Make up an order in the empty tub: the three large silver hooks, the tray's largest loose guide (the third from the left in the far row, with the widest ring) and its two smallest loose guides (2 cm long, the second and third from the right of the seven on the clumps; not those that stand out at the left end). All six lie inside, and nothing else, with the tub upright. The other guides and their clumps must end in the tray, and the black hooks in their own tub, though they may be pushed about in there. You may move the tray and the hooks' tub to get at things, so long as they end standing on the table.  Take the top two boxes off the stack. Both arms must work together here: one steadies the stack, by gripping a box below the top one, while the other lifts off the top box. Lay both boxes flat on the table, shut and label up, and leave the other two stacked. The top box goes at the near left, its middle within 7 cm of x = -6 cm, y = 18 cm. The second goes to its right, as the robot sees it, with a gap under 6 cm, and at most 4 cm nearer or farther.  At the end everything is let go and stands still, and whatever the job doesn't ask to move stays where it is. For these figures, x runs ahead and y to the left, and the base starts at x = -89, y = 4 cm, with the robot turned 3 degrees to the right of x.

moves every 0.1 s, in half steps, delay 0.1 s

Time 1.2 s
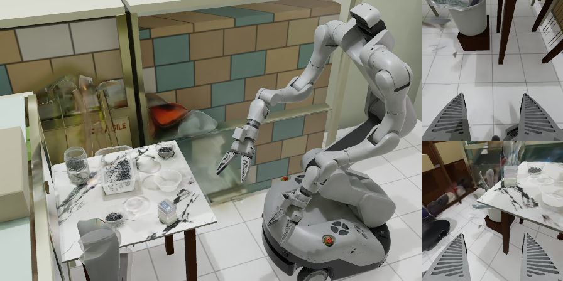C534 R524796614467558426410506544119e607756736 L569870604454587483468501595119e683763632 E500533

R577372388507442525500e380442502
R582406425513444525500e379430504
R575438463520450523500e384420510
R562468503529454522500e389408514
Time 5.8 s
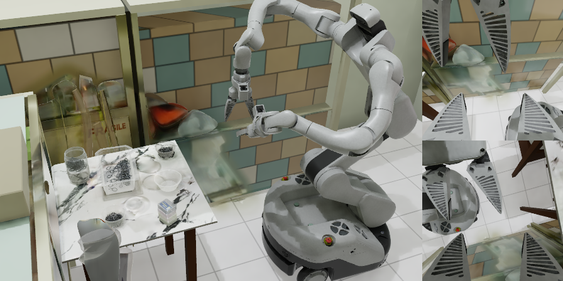C534 R531777697500600499400500491119e560671766 L544788688484564575598500521119e632725584 E500533

hold
hold
hold
hold
B505500504
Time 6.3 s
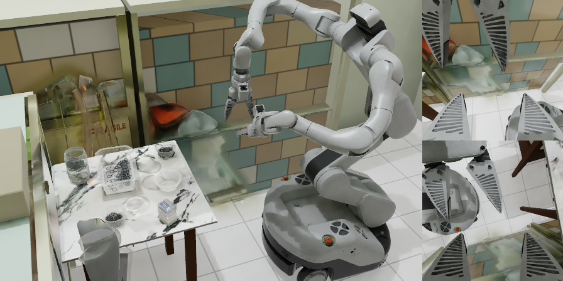C534 R531777697500600499400500491119e559671765 L544787688484564575598500521119e632724584 E500533

B510501507
B515502510
B519503512
B521503513
B522504513
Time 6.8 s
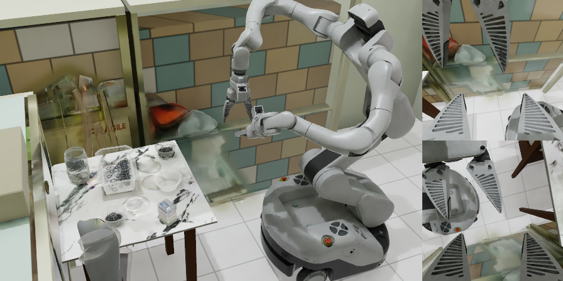C534 R528777694500600499401500489119e555671763 L541788685483564575597500522119e631724583 E500533

B522504512
B522504512
B522505512
B522505512
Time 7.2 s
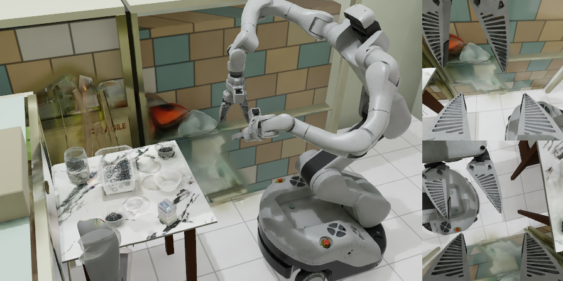C534 R523777688500600499401500486119e549671758 L537788680481564574597500525119e629724580 E500533

B522505512
B522505512
B522504512
B522504512
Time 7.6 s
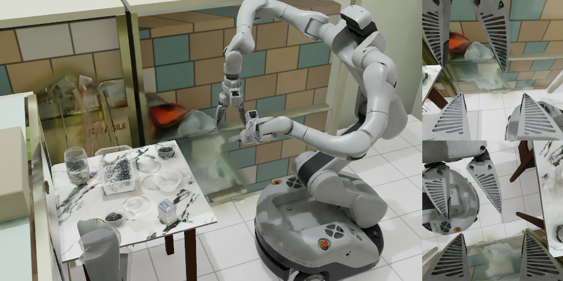C534 R520777683500600499401500484119e543671753 L533788675479564574596500527119e628724577 E500533

B522504512
B522505513
B522505513
B522505513
